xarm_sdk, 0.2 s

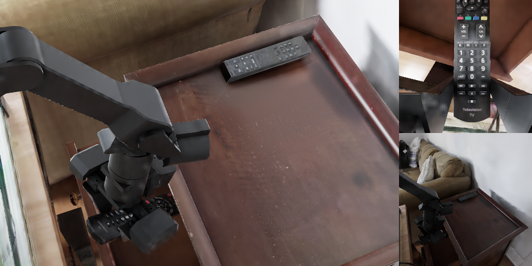R 211 -22 282, -31 -12 -94, 39 -92 -1, 45. Camera 236 -339 1013, 18 50 -85, 94 -34 0
arm.set_servo_cartesian([211.3, -21.7, 282.3, -179.6, 19.4, 23.0])
arm.set_gripper_position(442)

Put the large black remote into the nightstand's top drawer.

arm.set_servo_cartesian([220.3, -20.9, 272.4, -179.7, 19.2, 15.7])
arm.set_gripper_position(0)
